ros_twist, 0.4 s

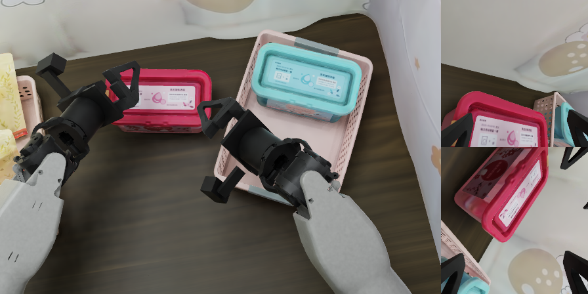R 506 -1 173, 66 48 -58, 34 50 80, 89. L 603 156 171, 75 -49 -45, -3 -71 71, 90. Camera 153 44 1257, 28 -4 -96, -13 -99 0

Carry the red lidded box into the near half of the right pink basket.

right_twist: {linear: {x: 0.000, y: 0.021, z: -0.004}, angular: {x: -0.01, y: 0.01, z: 0.06}}
right_gripper: {position: 0.089}
left_twist: {linear: {x: 0.000, y: 0.024, z: -0.003}, angular: {x: -0.01, y: 0.00, z: 0.03}}
left_gripper: {position: 0.089}
